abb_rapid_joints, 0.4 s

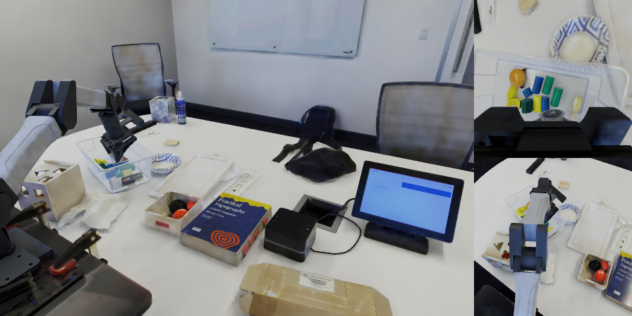R joints 27 162 141 -46 -1 39, 507 294 108, 34 20 -92, -15 -95 -26, 39. Camera -145 -630 615, 77 45 -44, 50 -86 0
MoveAbsJ [27.1,162.0,141.4,-46.2,-1.3,38.8], vmax, fine, tool0;
g_MoveTo 38.9;

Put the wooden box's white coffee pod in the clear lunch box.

MoveAbsJ [28.0,165.3,139.6,-41.8,-3.7,40.2], vmax, fine, tool0;
g_MoveTo 28.5;
